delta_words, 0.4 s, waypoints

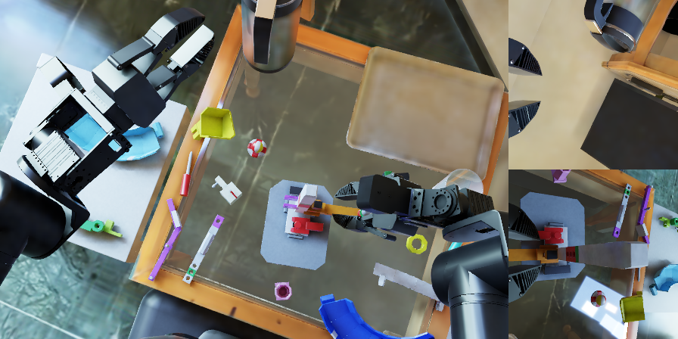R 153 950 117, -57 81 10, 16 0 99, 28. L -70 657 309, 71 -1 71, -29 -92 27, 29. Camera 1086, 0 98 19, 100 0 0

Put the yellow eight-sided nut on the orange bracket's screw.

R right 42 up 51 near 11 tipleft 1 open 1 L right 0 tipaway 0 open 1
